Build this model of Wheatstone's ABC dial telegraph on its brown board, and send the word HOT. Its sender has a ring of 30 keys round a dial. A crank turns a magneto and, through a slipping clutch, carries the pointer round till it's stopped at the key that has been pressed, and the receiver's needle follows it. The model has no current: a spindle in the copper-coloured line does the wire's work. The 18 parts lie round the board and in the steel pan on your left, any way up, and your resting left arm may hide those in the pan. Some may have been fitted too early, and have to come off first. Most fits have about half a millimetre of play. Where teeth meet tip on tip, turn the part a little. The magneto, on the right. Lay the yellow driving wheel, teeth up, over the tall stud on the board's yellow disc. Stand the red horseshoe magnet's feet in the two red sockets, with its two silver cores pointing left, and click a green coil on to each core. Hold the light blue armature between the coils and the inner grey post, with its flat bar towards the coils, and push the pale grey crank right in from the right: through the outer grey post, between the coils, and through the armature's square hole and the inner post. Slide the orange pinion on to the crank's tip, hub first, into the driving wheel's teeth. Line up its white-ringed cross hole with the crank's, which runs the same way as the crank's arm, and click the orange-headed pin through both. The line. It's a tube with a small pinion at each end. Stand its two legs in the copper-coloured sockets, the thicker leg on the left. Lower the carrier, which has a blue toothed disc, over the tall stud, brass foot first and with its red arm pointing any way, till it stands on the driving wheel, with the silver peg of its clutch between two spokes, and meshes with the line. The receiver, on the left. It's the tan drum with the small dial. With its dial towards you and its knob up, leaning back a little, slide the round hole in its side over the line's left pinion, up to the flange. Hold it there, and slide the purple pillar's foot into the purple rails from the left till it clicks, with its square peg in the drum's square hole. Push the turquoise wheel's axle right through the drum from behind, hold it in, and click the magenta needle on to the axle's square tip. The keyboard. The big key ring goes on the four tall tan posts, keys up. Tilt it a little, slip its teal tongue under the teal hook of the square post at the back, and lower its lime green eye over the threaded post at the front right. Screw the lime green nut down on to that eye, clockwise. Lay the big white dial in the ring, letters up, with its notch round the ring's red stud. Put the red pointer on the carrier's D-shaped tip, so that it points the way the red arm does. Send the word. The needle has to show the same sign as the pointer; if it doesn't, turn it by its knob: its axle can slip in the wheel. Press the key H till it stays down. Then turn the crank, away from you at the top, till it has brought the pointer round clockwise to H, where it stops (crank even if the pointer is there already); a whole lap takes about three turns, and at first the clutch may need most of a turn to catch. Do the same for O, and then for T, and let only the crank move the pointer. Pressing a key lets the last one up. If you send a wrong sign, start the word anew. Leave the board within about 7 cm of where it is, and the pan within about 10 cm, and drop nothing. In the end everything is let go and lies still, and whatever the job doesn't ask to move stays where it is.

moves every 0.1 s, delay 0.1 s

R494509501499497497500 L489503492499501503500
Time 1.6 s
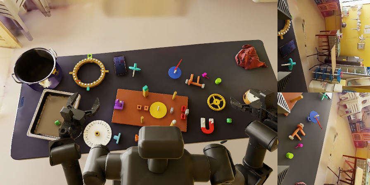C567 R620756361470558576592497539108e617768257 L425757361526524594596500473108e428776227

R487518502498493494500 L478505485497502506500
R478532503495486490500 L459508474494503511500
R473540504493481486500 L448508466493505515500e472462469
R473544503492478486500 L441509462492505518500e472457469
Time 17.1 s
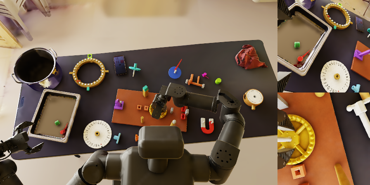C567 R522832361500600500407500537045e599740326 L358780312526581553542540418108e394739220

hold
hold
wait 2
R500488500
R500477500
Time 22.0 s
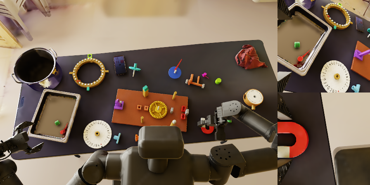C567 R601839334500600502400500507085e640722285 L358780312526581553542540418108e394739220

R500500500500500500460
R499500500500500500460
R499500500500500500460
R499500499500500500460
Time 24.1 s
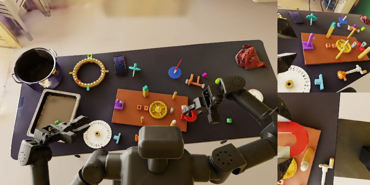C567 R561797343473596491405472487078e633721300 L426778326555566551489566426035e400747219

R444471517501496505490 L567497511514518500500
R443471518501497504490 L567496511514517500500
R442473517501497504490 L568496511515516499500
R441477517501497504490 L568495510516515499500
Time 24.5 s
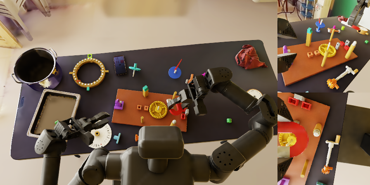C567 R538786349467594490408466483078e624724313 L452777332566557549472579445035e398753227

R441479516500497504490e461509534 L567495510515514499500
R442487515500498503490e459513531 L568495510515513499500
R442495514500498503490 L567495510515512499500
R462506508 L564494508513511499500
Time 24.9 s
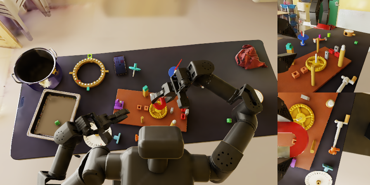C567 R515780355463592488410462480078e609727325 L479777338574547548464588470035e397761239

R479513504 L561495508511509499500
R492510502 L545495505507507499500
R497503500 L531495502504505498500e506509522
L514498503
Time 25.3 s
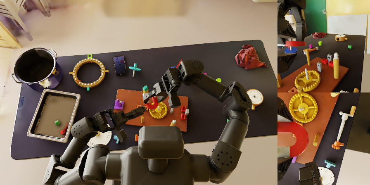C567 R507783356463592488410461479078e602729329 L500775342580540545462591487035e399767253

L504500501
L500500501
hold
hold
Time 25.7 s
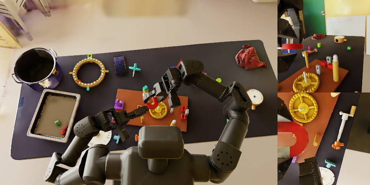C567 R507783356463592488410461479078e602729329 L502775342581539545462592488035e400769256

L509505505500499500500
L518510511
L522510511499499499500
L521509511
L518508508
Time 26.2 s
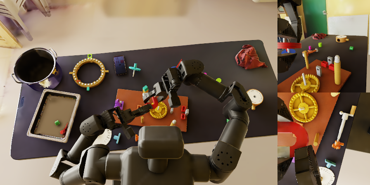C567 R507783356463592488410461479078e602729329 L508779346580539546463592487035e404773259

L515507507
L508504504499500500490
L503501502499500500490
L500500501500500500492
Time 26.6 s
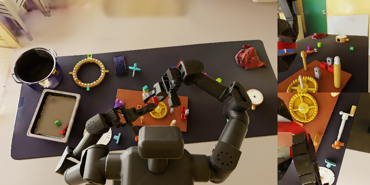C567 R507783356463592488410461479078e602729329 L513781349580539546463592487030e408776263

hold
hold
hold
hold
L500500500500500500475
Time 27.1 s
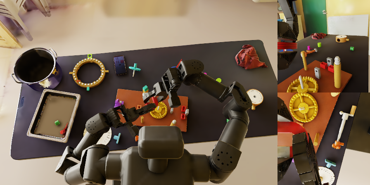C567 R507783356463592488410461479078e602729329 L513781349580539546463592487025e408776263

L500500500500500500475
L500500500500500500484
L500500500500500500487
L500500500500500500487
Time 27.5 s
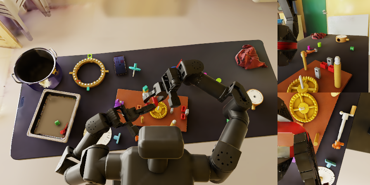C567 R507783356463592488410461479078e602729329 L513781349580539546463592487014e408776263

L500500500500500500487
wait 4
R500500500500500500514
R500500500500500500512
R500500500500500500510
hold
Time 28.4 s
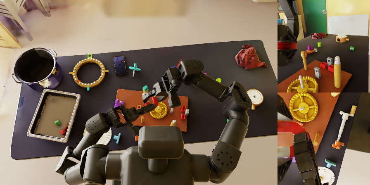C567 R507783356463592488410461479086e602729329 L513781349580539546463592487014e408776263

hold
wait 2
R504489501
R508479502
R512471506502505500500
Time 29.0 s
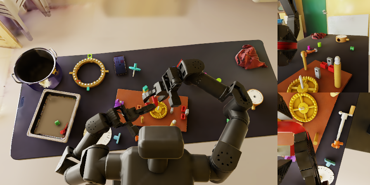C567 R507780356463592487411461479088e603728329 L513781349580539546463592487014e408776263

R512469506503509501500
R512473509505521503460
R511479512507532504460
R510488508506531506460 L499498508496496495490
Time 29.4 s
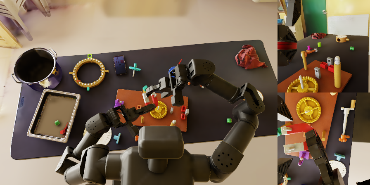C567 R511769361458591502409458499073e612724324 L513781349580539546463592487014e409776263

R508495506505528508470 L498497517492493490490
R508501507504527509482e522514471 L496498524487490485490
R507503506504526511490e518517473 L495498527484487481490
R506507506503526514500 L495498527483487479490
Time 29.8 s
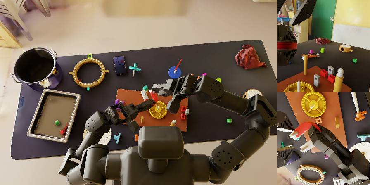C567 R514765366453584529423446533036e624726312 L512779356581531550482594471014e413779261

R506510506502525515500 L496498525483489478490
R505515505502523516500 L495499527484490479490
R503520505502522516500 L495499527484491479490
R501523501500515512500 L496499522488494484490
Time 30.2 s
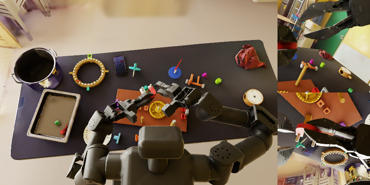C567 R516767372450569552455428552034e628733304 L510778366581517557518584449014e421783259

R497521497499508509500 L497499518493497490490
R499512498499504504500 L498499510497498496490
R499507496 L499499504
R499501498
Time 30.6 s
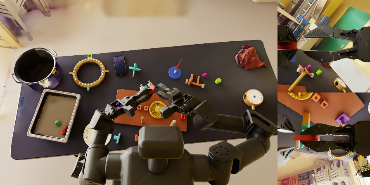C567 R516773372449564558469424557034e628739301 L509778372580512559531576443014e426785260

R499502499
R499501499
hold
hold
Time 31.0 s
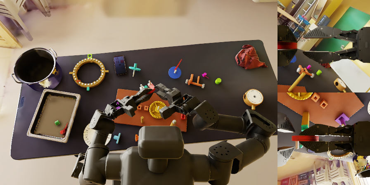C567 R516773372449564557469424557034e627739301 L509777372580512559531576443014e426785260

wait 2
R495508506
R489516512
R487518514
R487516514
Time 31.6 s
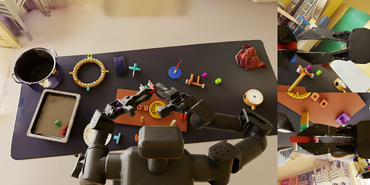C567 R513778375449564557469424557034e625742303 L509777372580512559531576443014e426785260

R489513513
R491511511
R495506506500500501491
R499501502500500501491
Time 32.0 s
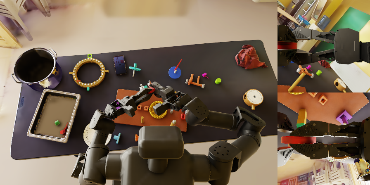C567 R509783379449564557469424557033e621745306 L509777372580512559531576443014e426785260

R500500501500500500493
hold
hold
hold
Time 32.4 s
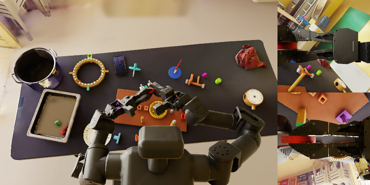C567 R509783380449564557469424557025e620745306 L509777372580512559531576443014e426785260

hold
R500500500500500500474
R500500500500500500474
R500500500500500500483
R500500500500500500487
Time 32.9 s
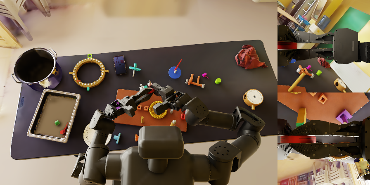C567 R509783380449564557469424557014e620745307 L509777372580512559531576443014e426785260

R500500500500500500486
R500500500500500500486
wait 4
L500500500500500500514
L500500500500500500511
L500500500500500500509
hold
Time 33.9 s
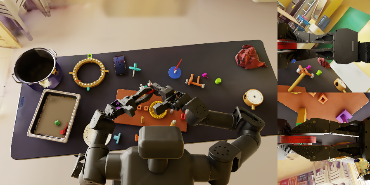C567 R509783380449564557469424557014e620745307 L509777372580512559531576443022e426785260

hold
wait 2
L490499494
L481498487
L470500485500500502500
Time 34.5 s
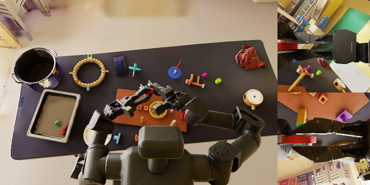C567 R509783380449564557469424557014e620745306 L507777370580512559531576443024e424784258

L465502486499501504500
R511502496498497496490 L446510494499501515536
R522505492496494492490 L429517499499502524536
R540503491494490486490 L426515503500503527527
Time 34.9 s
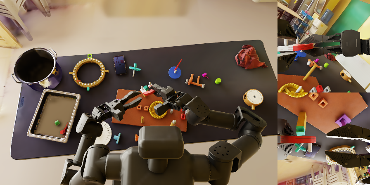C567 R511784378449568553464427558014e622742306 L489780365579525557518578441041e412777253

R551504488491487481490 L432515503499504527511
R555500492490485480490 L434515503498506527500
R552500491489484481490 L434515502497507527500
R550500493489483483490 L434513504497507526500
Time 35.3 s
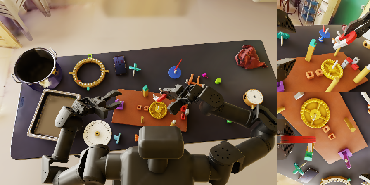C567 R530788370461587531434450556014e630731303 L461787364567556549481576438060e395763258

R547501492488482484490 L434513503497508525500
R545503493487482486490e492500513 L438512503497508521500
R540506491486481487490e487504518 L443511503496507517500
R536512491484481489490 L459509502497504511500
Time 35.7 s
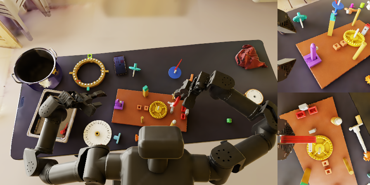C567 R550789365478598504411479540014e628727306 L435793364549578538450561438060e384749265

R534515492483480491490 L473506502498502507500
R525523495485484493490 L488504501499501503500
R516529497488487494490 L496501501
R507530497493493497490e482501517
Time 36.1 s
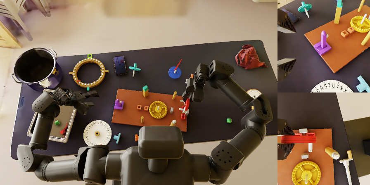C567 R563797362494598479401498516014e620730316 L425795364543583534443555438060e382743268

R501529499497499500490e492497509
R504527500
R501529499
R500526498
